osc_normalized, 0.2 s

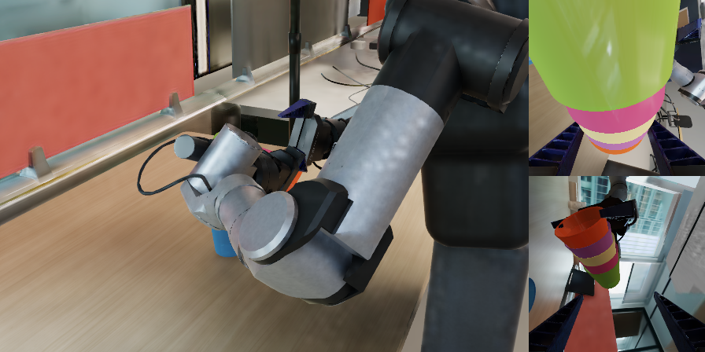R 353 -128 234, 18 96 20, -21 -16 96, 98. L 285 -45 178, 1 -91 -41, -39 -38 84, 77. Camera -108 927 618, 39 -84 -37, -91 -42 0

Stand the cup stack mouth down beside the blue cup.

[-0.040, -0.047, -0.002, 0.000, 0.000, 0.000, -0.91, 0.019, 0.047, -0.121, 0.076, -0.216, 0.080, 0.29]
